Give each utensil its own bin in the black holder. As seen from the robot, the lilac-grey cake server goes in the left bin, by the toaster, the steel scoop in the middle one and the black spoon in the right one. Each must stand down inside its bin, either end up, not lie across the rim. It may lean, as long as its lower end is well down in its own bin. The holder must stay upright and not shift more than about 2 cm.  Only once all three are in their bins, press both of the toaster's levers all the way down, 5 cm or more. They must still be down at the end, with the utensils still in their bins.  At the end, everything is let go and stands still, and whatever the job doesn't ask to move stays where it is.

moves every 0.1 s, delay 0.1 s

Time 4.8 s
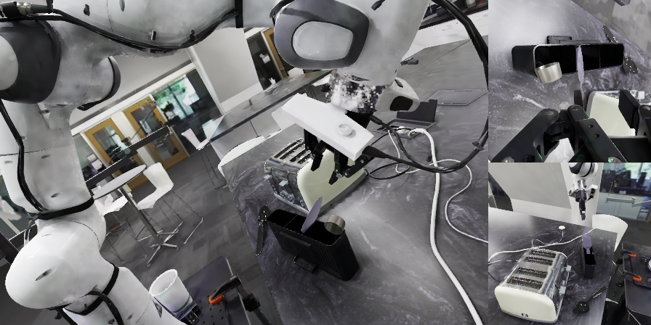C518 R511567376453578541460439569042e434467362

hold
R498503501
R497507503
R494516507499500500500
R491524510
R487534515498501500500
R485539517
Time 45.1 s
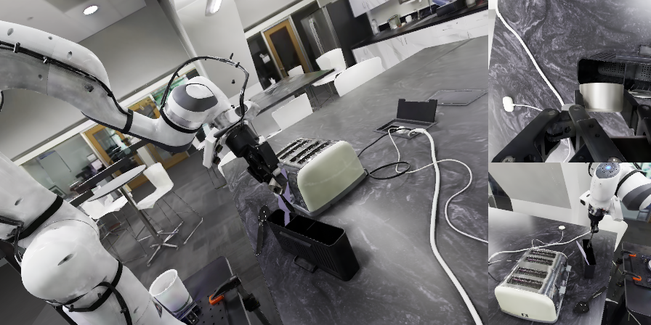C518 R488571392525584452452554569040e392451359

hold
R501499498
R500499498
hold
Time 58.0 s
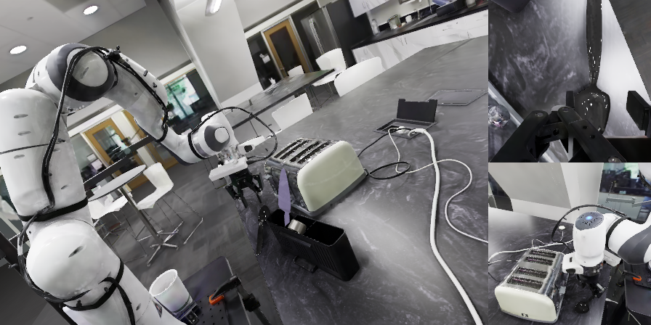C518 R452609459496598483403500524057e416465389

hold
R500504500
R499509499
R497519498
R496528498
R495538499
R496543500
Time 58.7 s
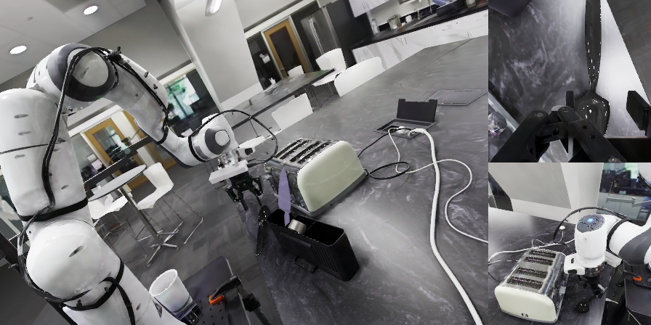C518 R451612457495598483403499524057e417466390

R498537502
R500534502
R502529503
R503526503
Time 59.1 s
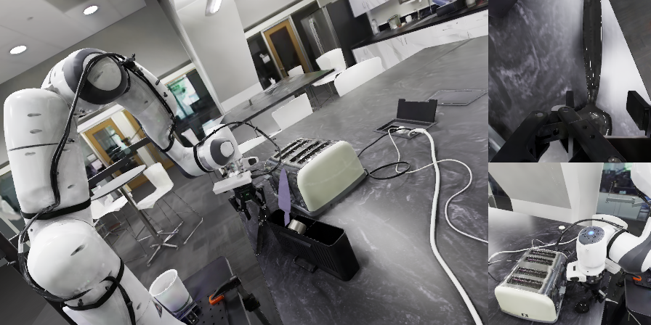C518 R450620455494598483403498524057e420469393

R503522504
R502520504
R502519505
R502518505
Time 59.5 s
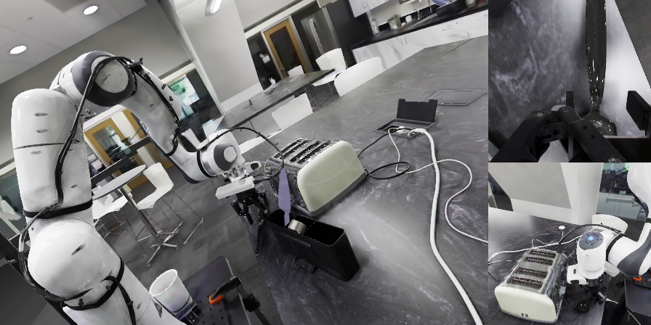C518 R449625455494598483403498524057e421471395

R502519504
R503517505
R503516505
R503516505
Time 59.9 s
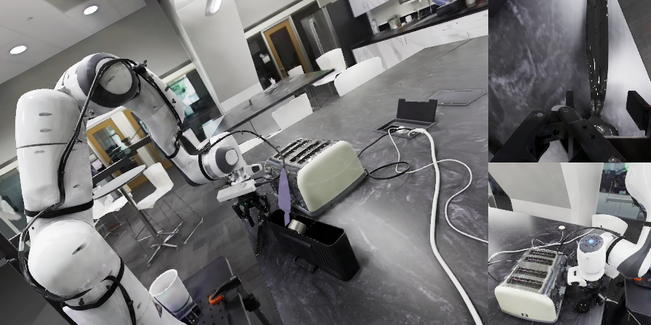C518 R449627454494598483403498524057e422473396

R503514506
R503512506
R503511506
R503510507
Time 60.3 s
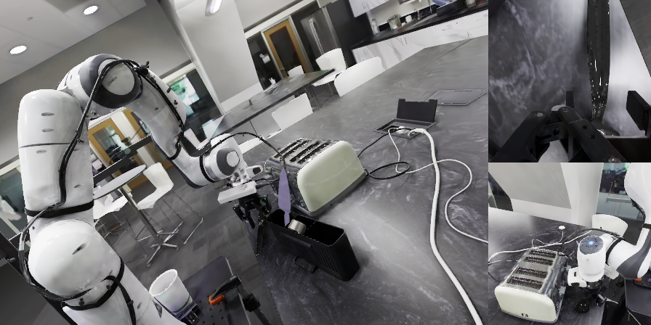C518 R449628454494598483403498524057e423473396

R503510507
R503510507
R502509506
R502507505
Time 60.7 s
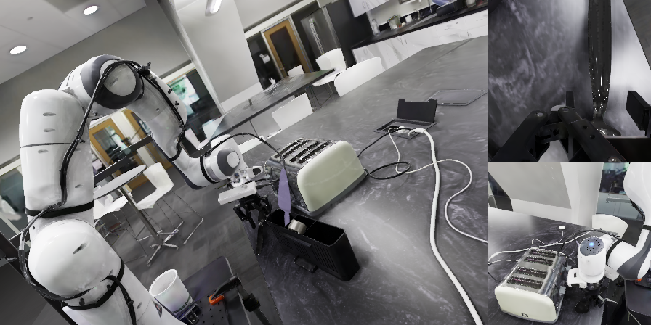C518 R449630455495598483403499524057e423474397

R502504503
R502501502
hold
R500497499
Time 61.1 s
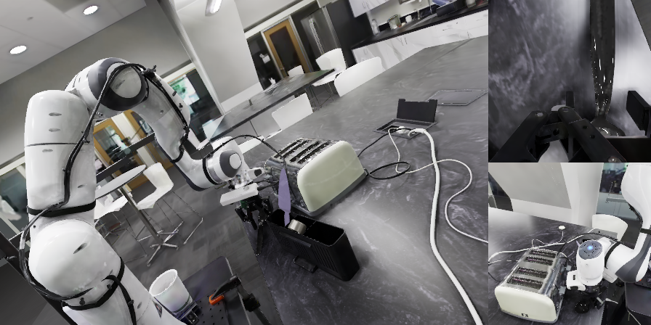C518 R450631456496598483403500524057e424476398

R499497499
R499498498
R499498498
R499498498
R499498498
R499498498
R499498498
R499498498
R499498498
R499498498
R499498498
R499498498
R499498499
hold
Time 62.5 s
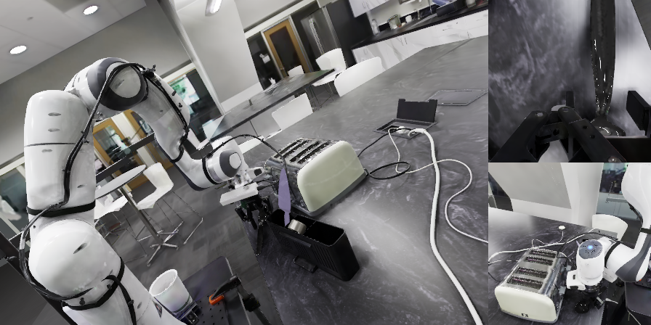C518 R450631456496598483403500524057e424476398

hold
hold
hold
hold
R500501500500499500460
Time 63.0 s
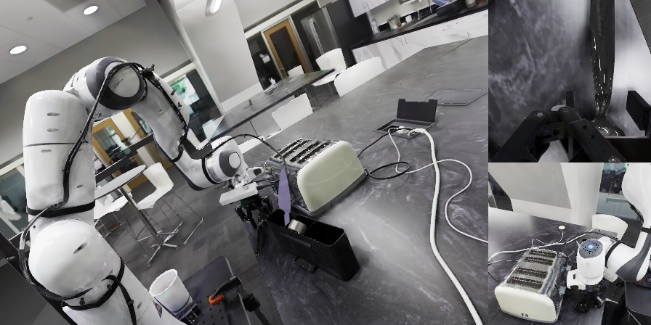C518 R450631455496598483403500524057e424475398

R500501500500499500460
R500501500500499500460
R500500500500499500460
R500500501500499500467
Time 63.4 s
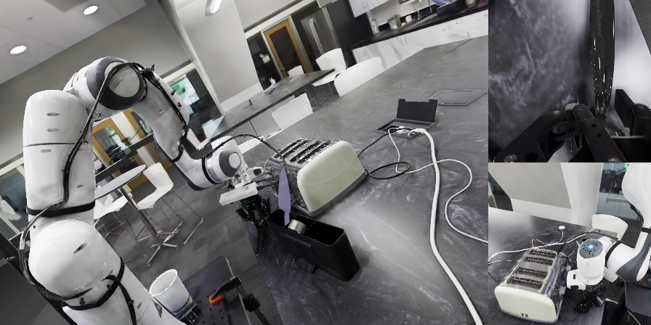C518 R450631455496598483403500524029e424475398

R500500501500499500476
R500500500500499500486
R500500500500499500487
R501500500500500500487
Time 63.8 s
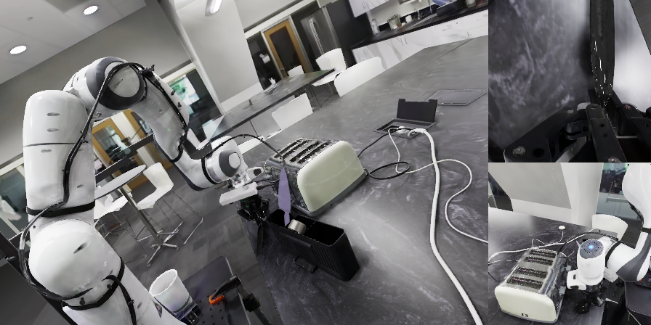C518 R450631456496598483403500523014e424475398

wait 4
R501497500
R501493500
R502481499501500500490
R503470498503501500490
R506453493507502499490
R508440489510503499490
R511429482514504498490
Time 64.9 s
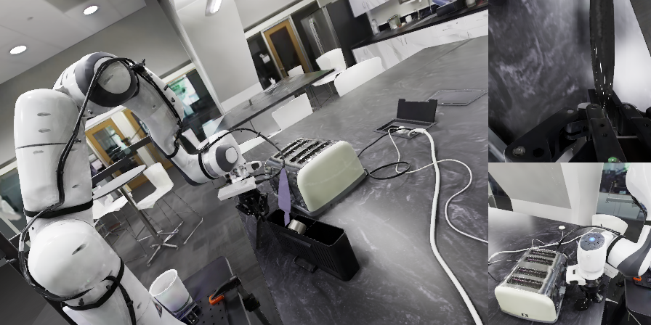C518 R452623456497599486403501523014e421471393

R513423479518505497490
R514421475520505495490
R515421472521505494490
R515422469521506493490
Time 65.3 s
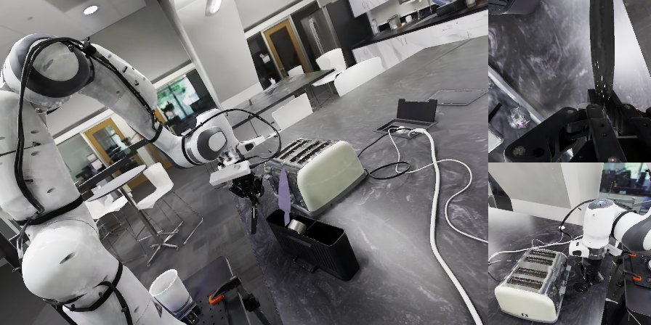C518 R457602453498600503404498527014e410459379

R516423468522506493490
R520428465522506492490
R525432462522506492490
R532440455522506492490
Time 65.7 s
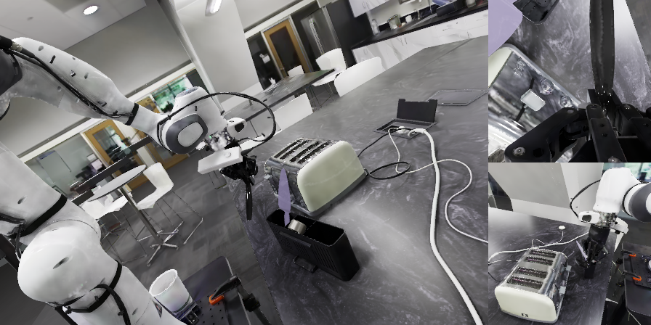C518 R463581445504597525405496532014e390452364

R535446452522506493490
R532457455520505494490
R528467461518504496490
R524473466517503496490
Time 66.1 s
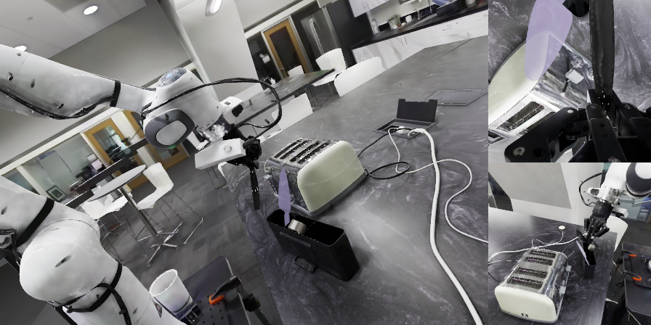C518 R475565431513589543407496537014e378451352

R516482479513502498490
R517486478513502498490
R520488476513503498490
R526488470515503497490
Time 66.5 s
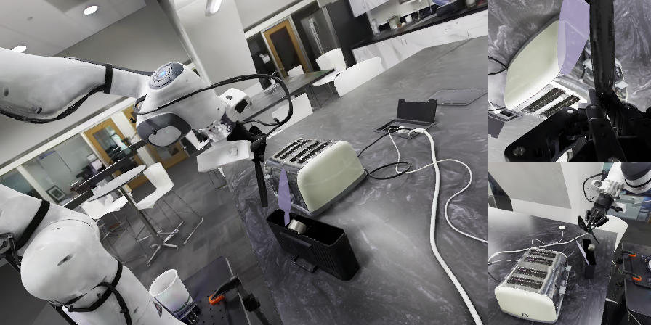C518 R481560422517582554408494538014e376452346

R521491476512503498490
R523493475513503497490
R525495474514503497490
R530496469516503496490
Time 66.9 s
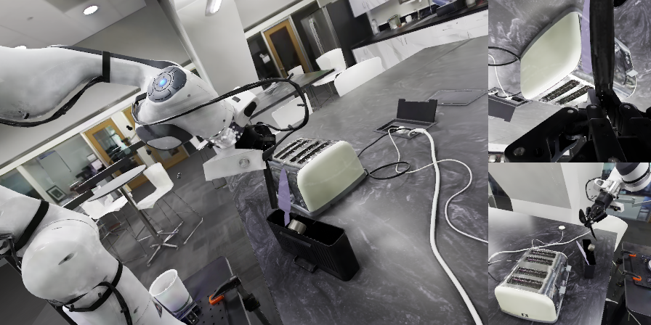C518 R487558413520575563409491540014e377453342

R526497475512503497490
R529502473512504497490
R531508473513504497490
R534512470514504497490
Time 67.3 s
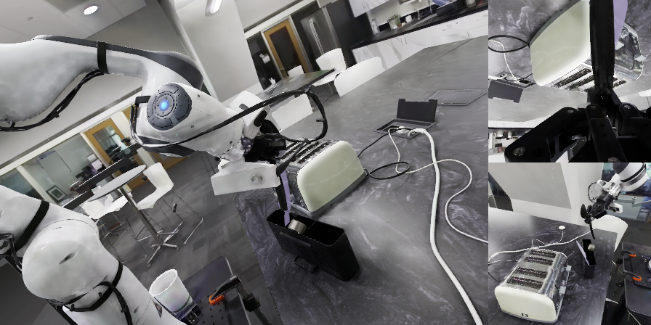C518 R492557404525564573409488541014e379453339

R532513473510504498490
R530515474508503498490
R528514479507503498490
R526514481507503498490
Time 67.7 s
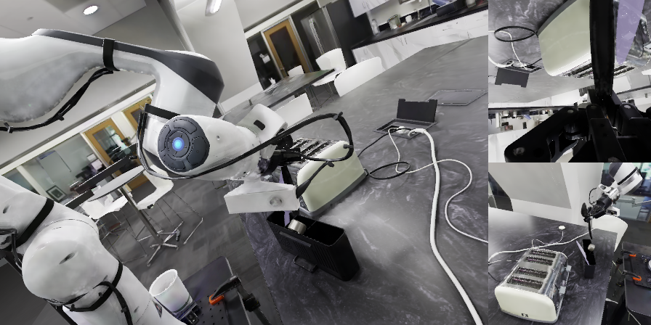C518 R497559397528554580410485541014e385452340

R524515481505503498490
R522514482504503498490
R520512484503503499490
R519510485503502499490
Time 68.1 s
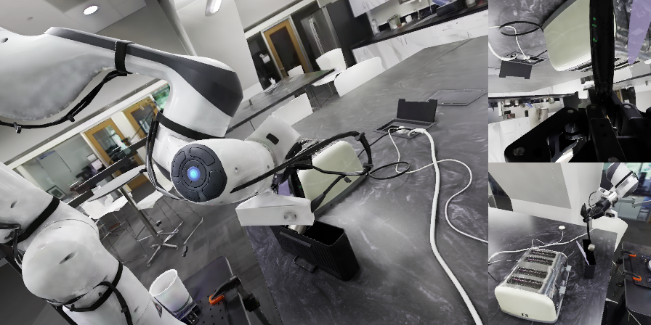C518 R500562393530548583410484542014e392452343

R517510486502502499490
R517510486502503499490
R517510486502503499490
R515509487502503499490
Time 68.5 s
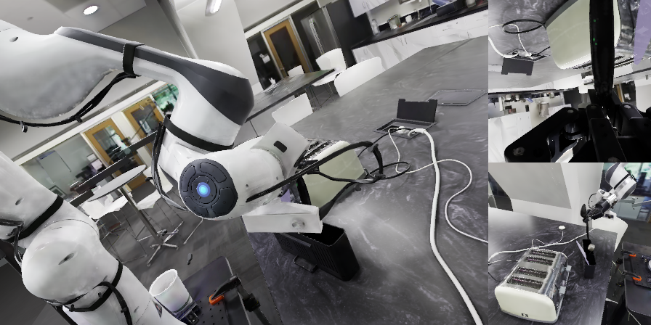C518 R502563391531545584411483542014e396452345

R514507489
R513506491
R512505492
R511504493
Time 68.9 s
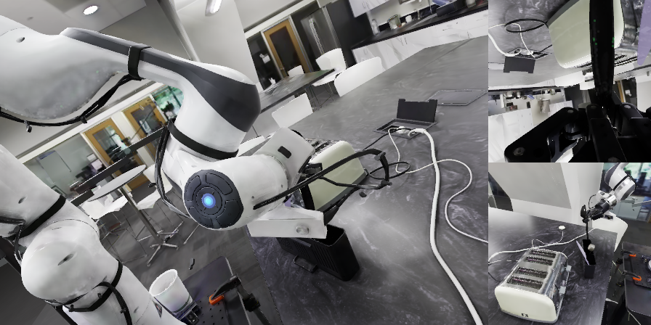C518 R503564390531543585411483542014e399453346

R511504493
R509504494
R506504496
R503502498
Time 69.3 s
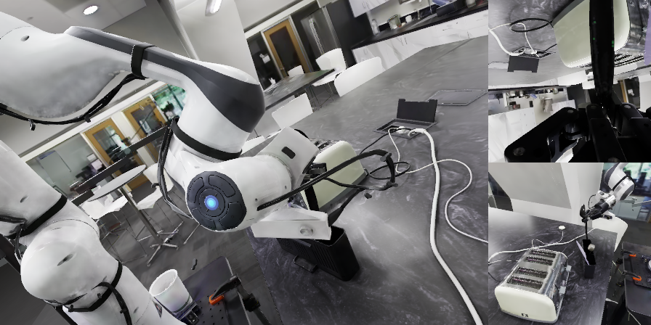C518 R505565388533543584411483543014e400453347

hold
hold
hold
R499498500
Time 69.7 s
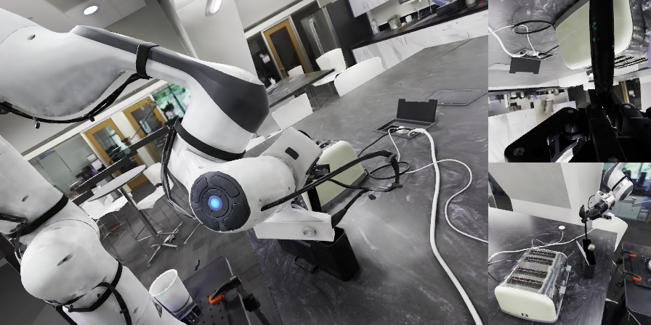C518 R506565388533543584411483543014e402453348

R499498500
R499498500
R499498500
R499498500
R499498500
R499499501
R499499501
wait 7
R498505500499500501490
R498510500
R499523500499500503490
R500536500498500504490
R500549499497499504490
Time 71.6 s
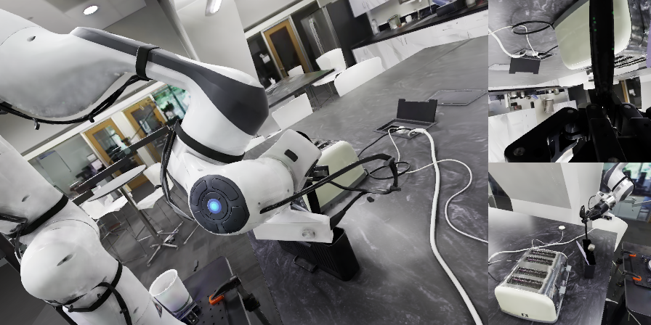C518 R505567388533543584412482544014e403453349

R501558498496499505490
R502550498496499504490
R504548497496499503490
R506543497497499502490
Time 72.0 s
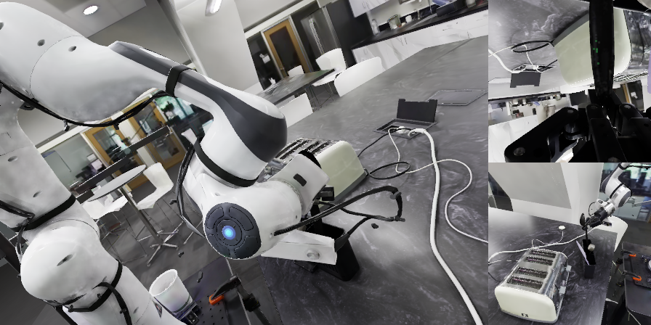C518 R503579388532545583413479544014e411455355

R506534497497499502490
R505532497498498501490
R504529497
R504527497
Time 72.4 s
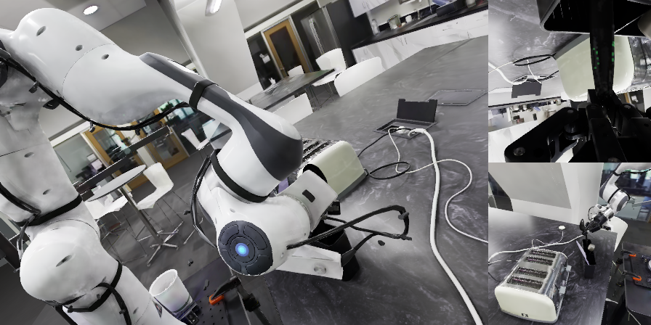C518 R503587388531547583413479544014e419458359

R504523497
R504521498
R504519499
R504518499
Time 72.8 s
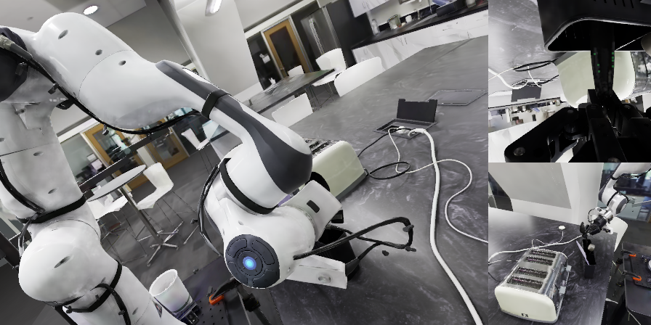C518 R502591387530547583413479544014e423461362

R504518498
R504516498
R504516498
R504516499
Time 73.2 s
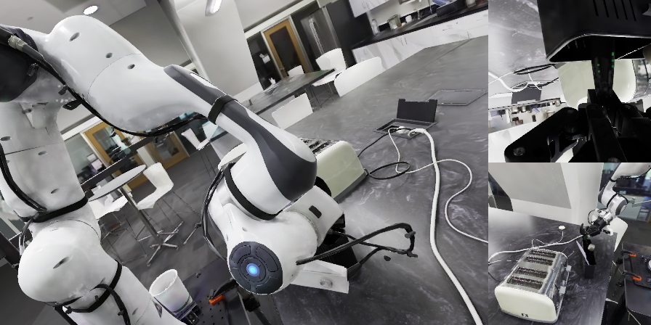C518 R502594387530547583413479544014e426462363

R504514499
R504512499
R504510499
R504509499
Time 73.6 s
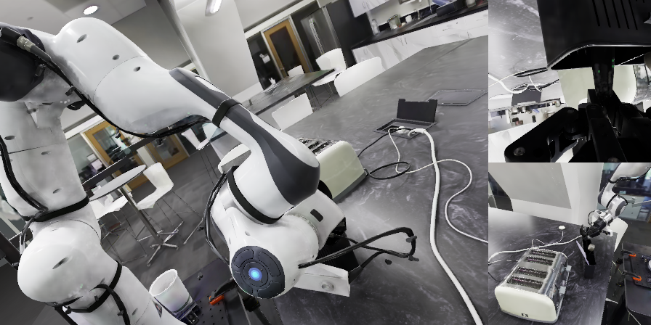C518 R502596387530547583413479544014e427463364

R504508499
R503506500
R501503500
hold
